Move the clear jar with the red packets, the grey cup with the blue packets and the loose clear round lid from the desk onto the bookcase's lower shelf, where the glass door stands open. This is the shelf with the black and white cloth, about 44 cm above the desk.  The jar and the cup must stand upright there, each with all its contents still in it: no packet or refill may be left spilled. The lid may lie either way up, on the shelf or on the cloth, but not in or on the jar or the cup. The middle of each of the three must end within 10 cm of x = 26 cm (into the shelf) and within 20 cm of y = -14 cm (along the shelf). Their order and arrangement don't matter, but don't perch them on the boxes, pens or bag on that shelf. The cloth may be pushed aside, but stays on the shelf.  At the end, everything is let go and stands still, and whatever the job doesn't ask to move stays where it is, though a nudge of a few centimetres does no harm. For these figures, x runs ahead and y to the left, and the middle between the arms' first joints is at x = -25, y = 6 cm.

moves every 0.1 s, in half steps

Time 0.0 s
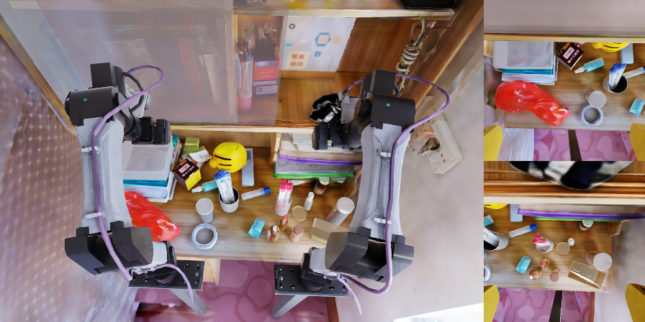C556 R564640359499589545600501499093 L437639363502588547600499498093

R483508517512488499500
R467514533522474496500
R436542533528456498500
R408552529534444499500
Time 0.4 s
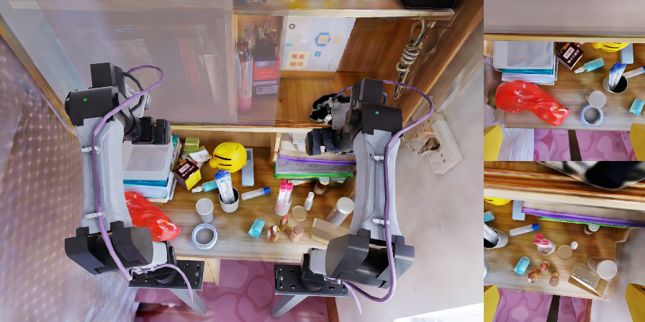C556 R559648361495588546600500510093 L437639363502588547600499498093

R385566523536434501500
R376570526539428505500
R372574530541424507500
R370576532541424509500
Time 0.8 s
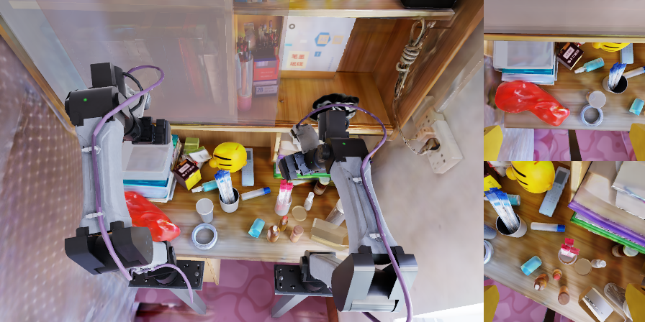C556 R541667360477585548590501543093 L437639363502588547600499498093

R366572535543424513500
R365566537545426516500
R367564541546430518500
R367572547544434521500
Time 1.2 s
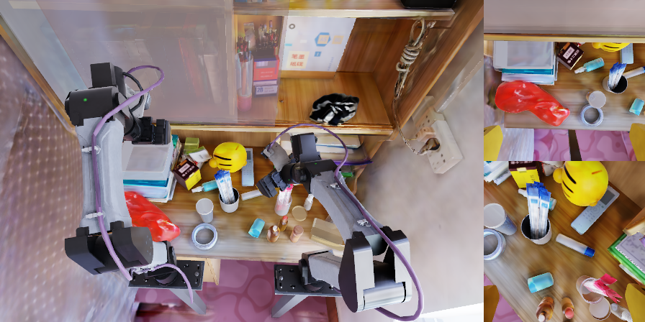C556 R522685361456578544570499571093 L437639363502588547600499498093

R376582550540444523500
R380584552538452525500
R392592551534462525500
R400598550528470526500
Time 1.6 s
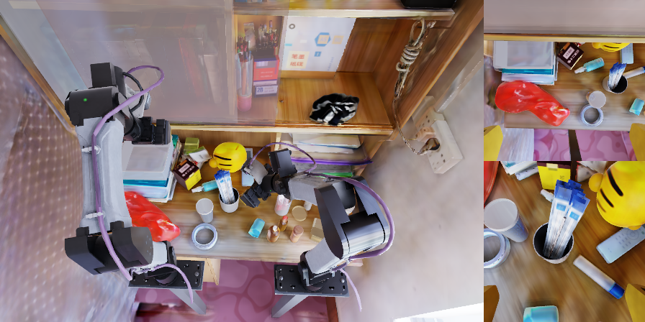C556 R507708365443573537554499584093 L437639363502588547600499498093

R419596543522480524500
R433588537518486523500
R448560528514492519500
R458542521509494517500
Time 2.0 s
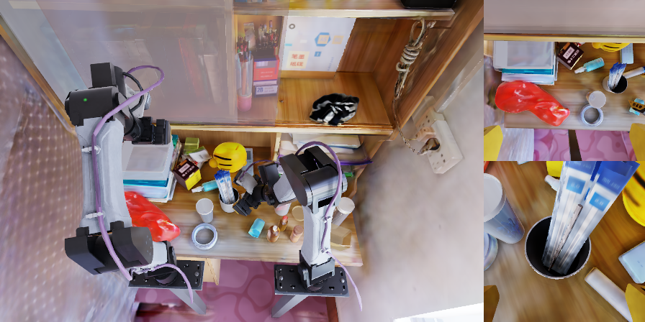C556 R500728367439572534549501587093 L437639363502588547600499498093

R465508519511494515500
R472490520511496515500
R473478518509496513500
R477480514507496511500
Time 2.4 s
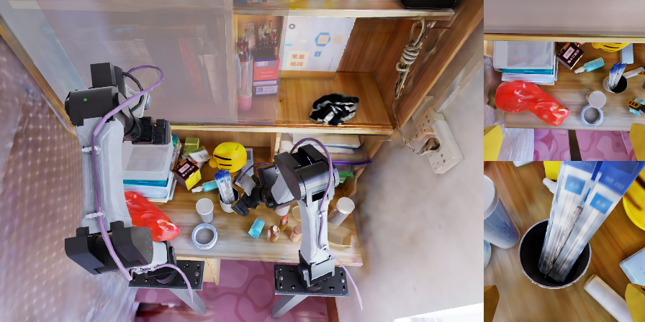C556 R499730368437569536549499587093 L437639363502588547600499498093

R479486508503494510500
R479486508503494510500
R482488505503496508500
R488492503500498506500
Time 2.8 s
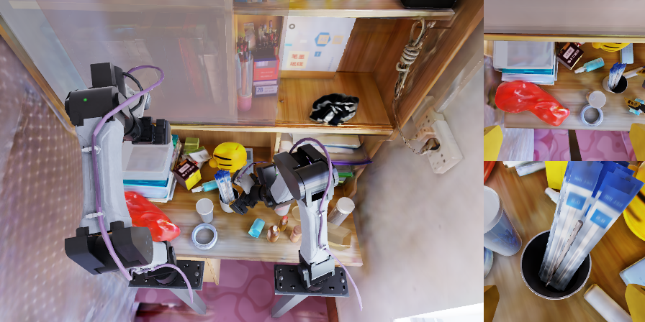C556 R497728369434566536547499588093 L437639363502588547600499498093

R494498500
hold
hold
hold
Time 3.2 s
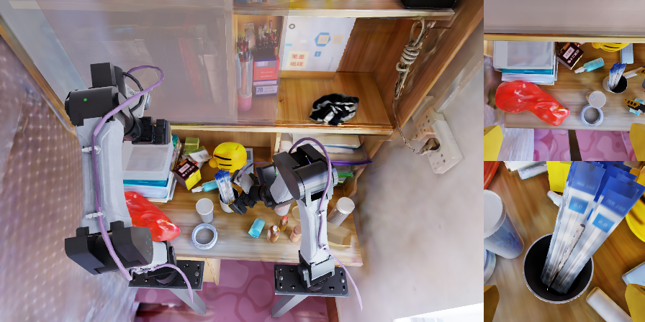C556 R496728369433566535547501588093 L437639363502588547600499498093

hold
R491512511506500506500
R482522522513502511500
R473544518511502511500
R469552513509502509500
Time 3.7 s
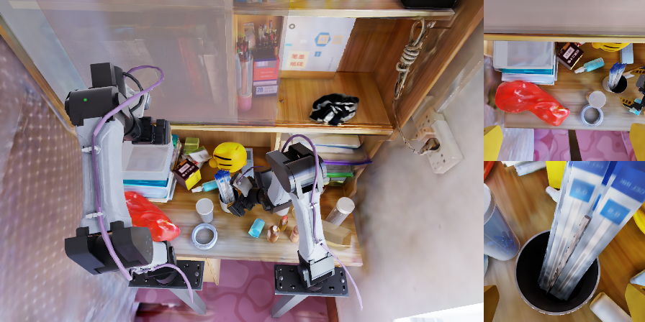C556 R494736369432564536547501588093 L437639363502588547600499498093

R465542519509502509500
R464532525509502509500
R468522529509502507500
R472520526508502505500
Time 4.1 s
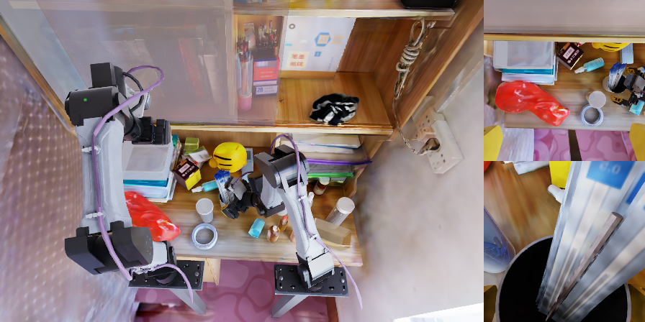C556 R488743372429560536546502589093 L437639363502588547600499498093

R481518518506502502500
R489518511
R497510508
R503506508502506498500
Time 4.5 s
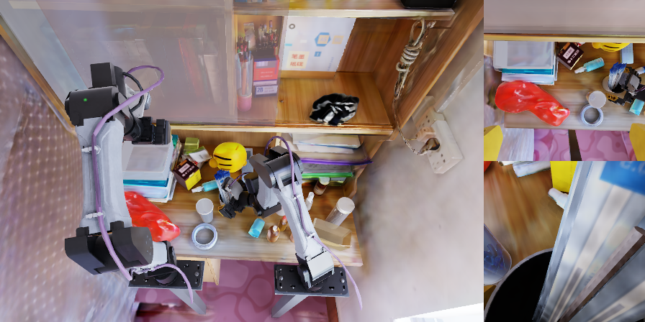C556 R485745373427559536545502589093 L437639363502588547600499498093

R504502506502506498500
R506504506502506498500
R506504506502504496460
R508506503502504496460
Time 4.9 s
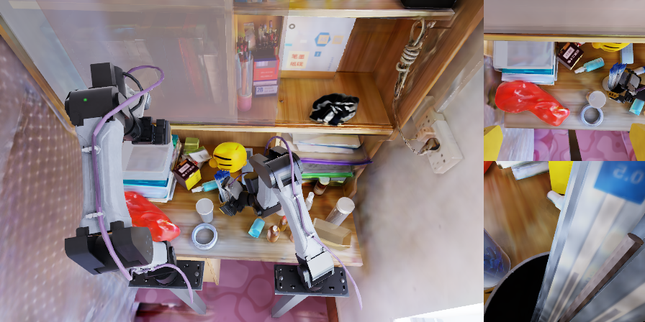C556 R485745373427558536546502589075 L437639363502588547600499498093

R508506503502504496460
R506506504502504496460
R506506502502504496460
R508492497498504496490
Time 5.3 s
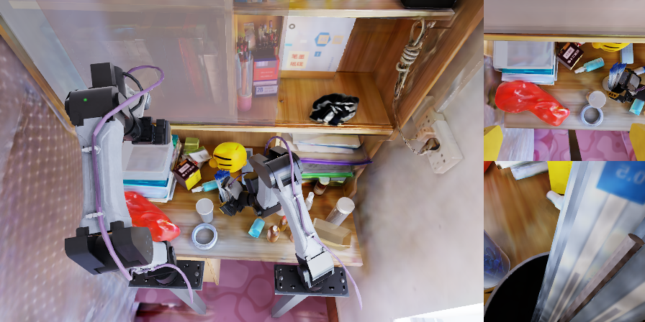C556 R485745373427558537546502589076 L437639363502588547600499498093

R511478493496504494490
R510446479496504494490
R509414465498504494490
R498392456
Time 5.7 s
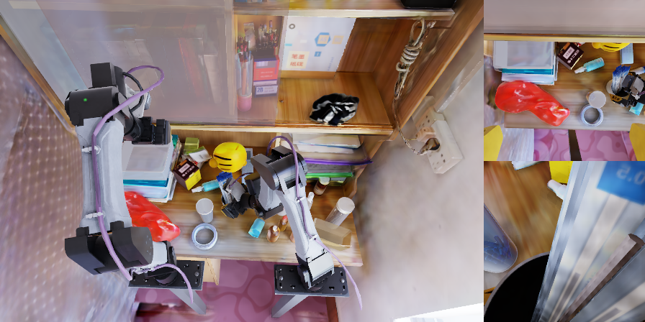C556 R488741369432564537549502587076 L437639363502588547600499498093

R483378459507496507490
R482394469509496509490
R486416473507496509490
R493444483503498508490
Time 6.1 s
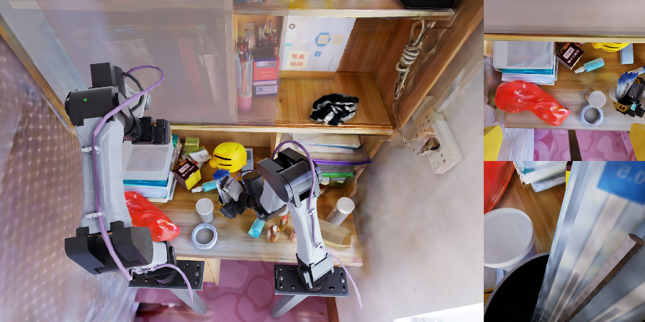C556 R486729364431562538548499588076 L437639363502588547600499498093

R495458490500498506490
R494464498503498508490
R492462501505498508490
R490460503505498510490
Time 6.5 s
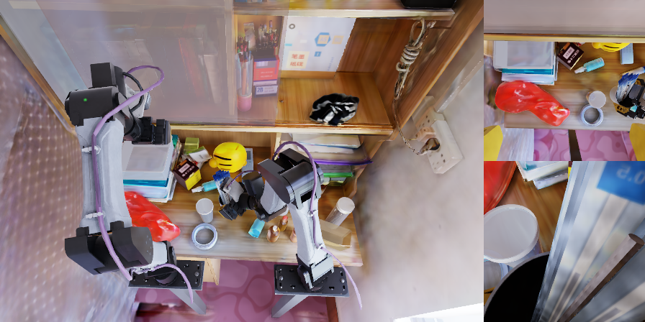C556 R486729363431563537548500588076 L437639363502588547600499498093

R490460503505498510490
R490462503505498508490
R490472501505496508490
R494486496502496504490
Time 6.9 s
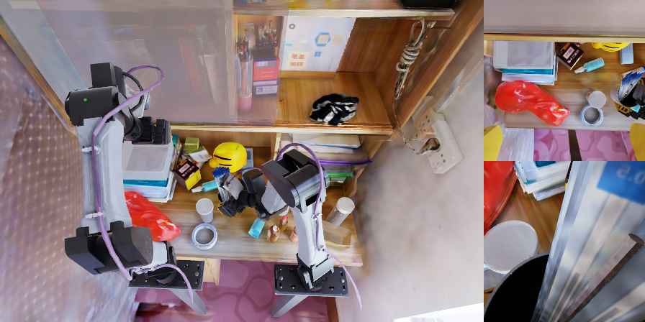C556 R485724364430560539548499588076 L437639363502588547600499498093

R496498494
R498500494
R496498496
hold
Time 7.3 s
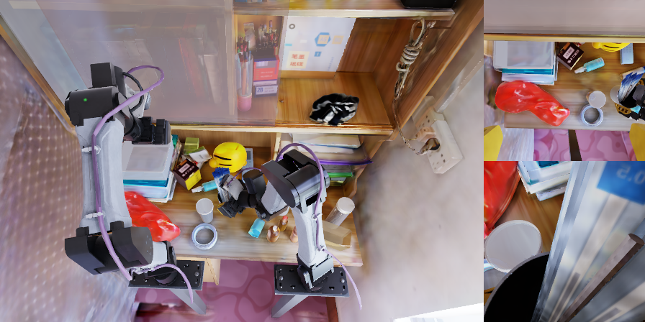C556 R485724363429560538547500588076 L437639363502588547600499498093

hold
hold
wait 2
R519496486492504495490
R538494471481508487490
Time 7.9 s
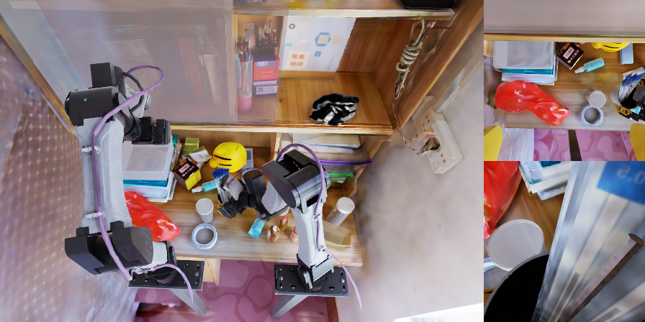C556 R486724362429561537547501588076 L437639363502588547600499498093

R555458463479514488490
R567430463479518488490
R580402470483524489490
R588392477485528489490
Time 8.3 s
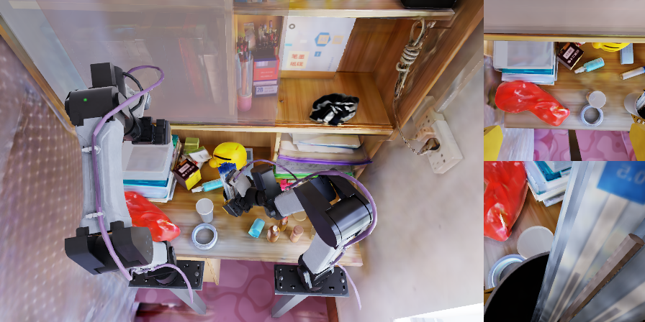C556 R492705357431560540551502586076 L437639363502588547600499498093

R592394477483532489490
R594398476481534489490
R591394485481536489490
R588376497487536493490
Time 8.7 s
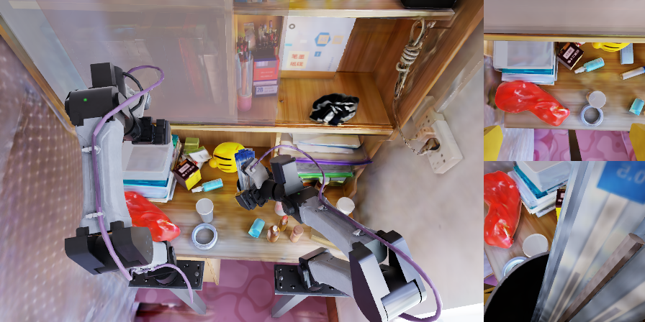C556 R504684354436560548562503578076 L437639363502588547600499498093

R589366503492538495490
R590364501494538496490
R592366499492538497490
R592366497492538497490
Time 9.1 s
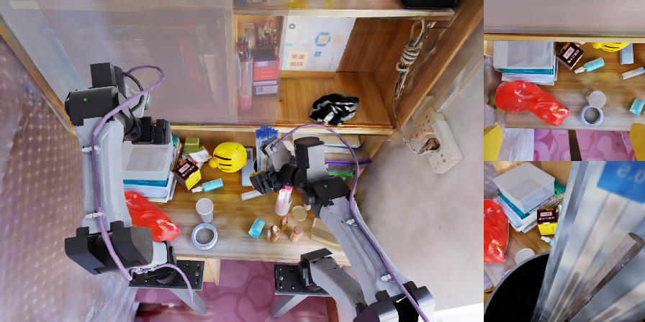C556 R517659355444557560574502567076 L437639363502588547600499498093

R590362497494538498490
R588358495496536500490
R589350511502538502490
R589346531506536502490
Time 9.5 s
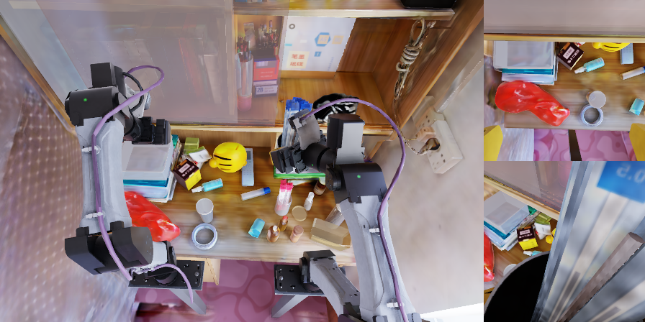C556 R531633356457552574586499551076 L437639363502588547600499498093

R578368574508532503490
R569388605508526503490
R549440635502518502490
R536472650500512502490
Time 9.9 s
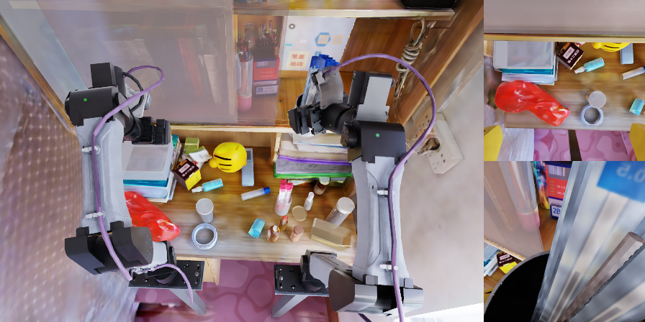C556 R540618372465550579591499541076 L437639363502588547600499498093

R525496657500508502490
R521488659508508501490
R521480663514506499490
R521482665514506497490
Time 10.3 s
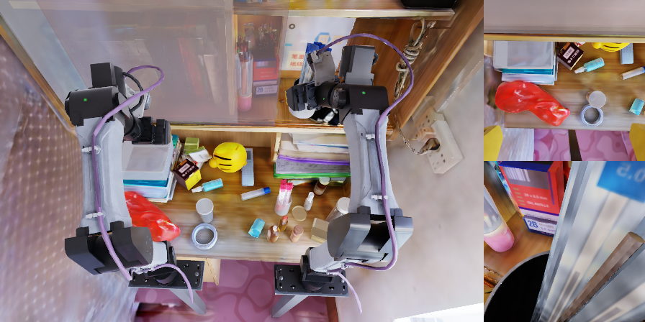C556 R542623394465555576592504540076 L437639363502588547600499498093

R523494659512506495490
R526506652509506493490
R524524622507506491490
R524536596503506490490
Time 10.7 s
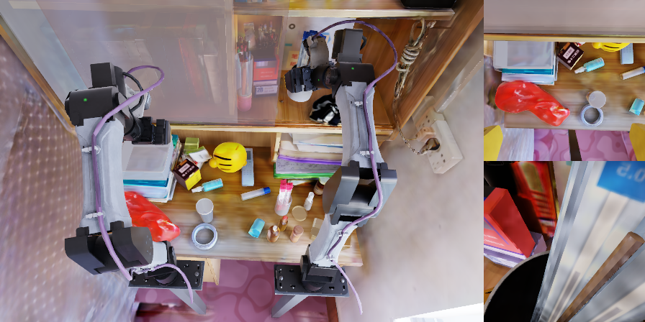C556 R543629413465557575592505539076 L437639363502588547600499498093

R519538561501506490490
R515530543503506488490
R513518531505504490490
R510520529505504490490
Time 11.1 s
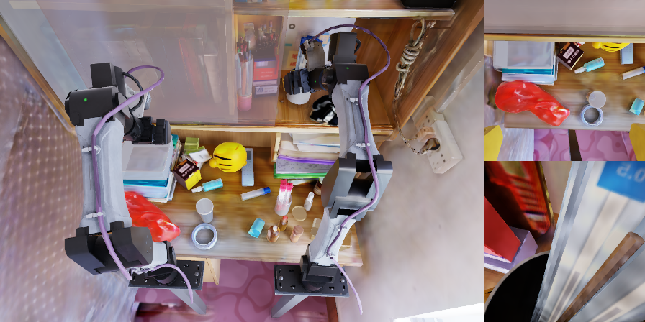C556 R544634416466559573592505539076 L437639363502588547600499498093

R514520527503504490490
R514516527505504490490
R516510527505504492490
R516510527505504492490
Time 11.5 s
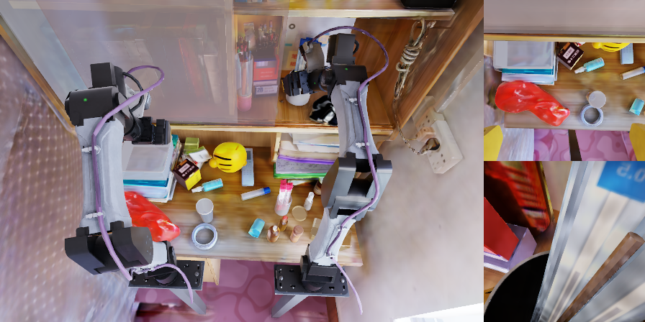C556 R543635416466560572592505539076 L437640363502588547600499498093

R514508527505504492517
R514508527505504492517
R514508525505504492516
R511518515498504494500
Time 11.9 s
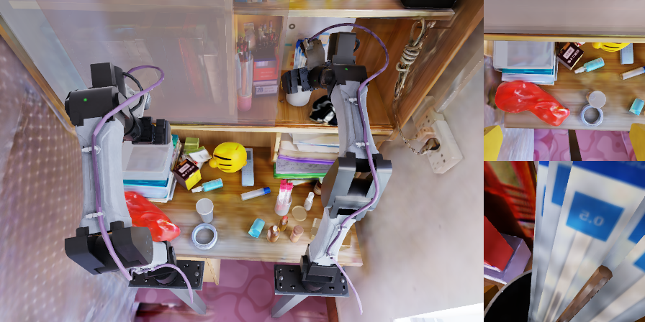C556 R544633418468556576592500539092 L437640363502588547600499498093

R509524507494504496500
R504522502492502499500
R504512498494502498500
R502506496
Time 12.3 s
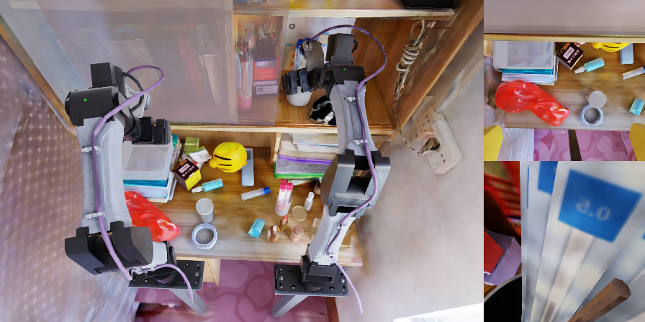C556 R545636420469558576592500538092 L437640363502588547600499498093

R502504494
R502504494
R500504494
R500504494
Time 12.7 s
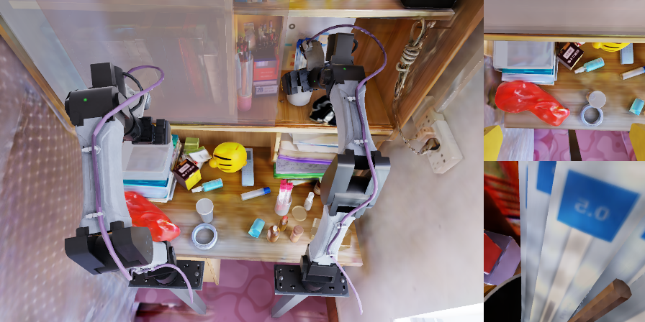C556 R545636420470558575593499538092 L437640363502588547600499498093

R500504494
R498504496
R498502496
R500502498
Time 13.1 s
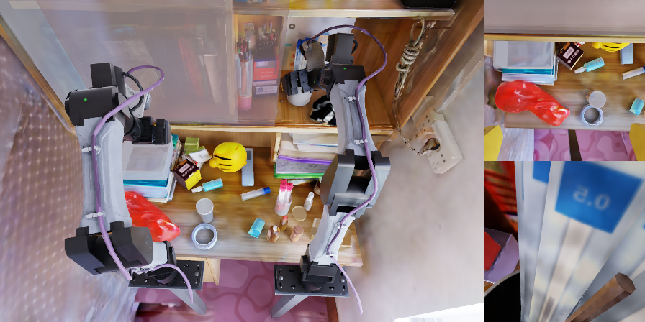C556 R545636419470559575593500537092 L437640363502588547600499498093

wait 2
R498474494504498504500
R495448490506494506500
R511426461513498507500
R525418434517498509500
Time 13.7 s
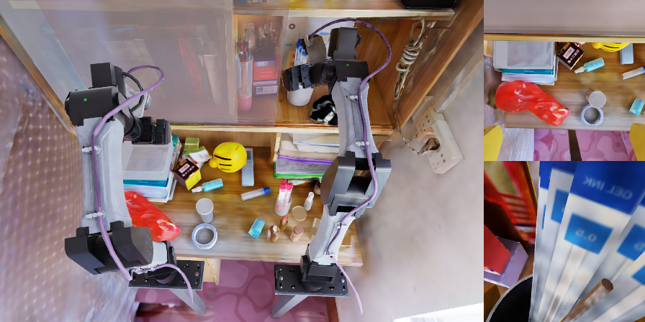C556 R546630418470557576593499538092 L437640363502588547600499498093

R535446383507506507500
R538456343502512506500
R523468316498516504500
R507480309492518503500
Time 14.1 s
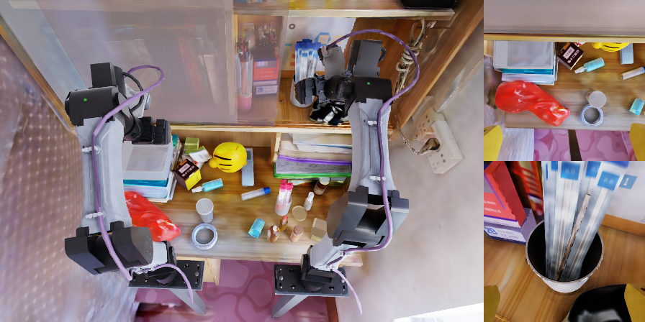C556 R551625395474556579595500532092 L437640363502588547600499498093

R502490319490522499500
R507498331486530499500
R504516353490532499500
R500532372496532500500
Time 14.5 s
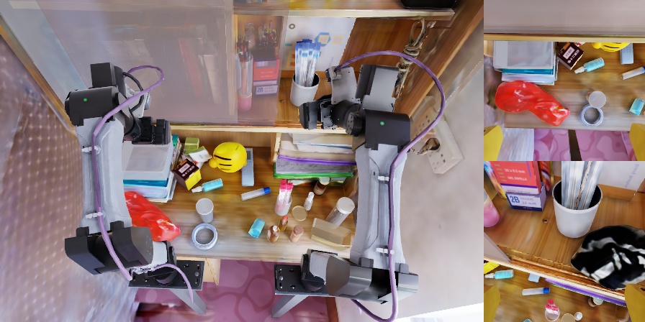C556 R551621370484557581598497521092 L437640363502588547600499498093

R493588412492528503500
R494630448490528503500
R499658484492528505495
R500654506498530504495
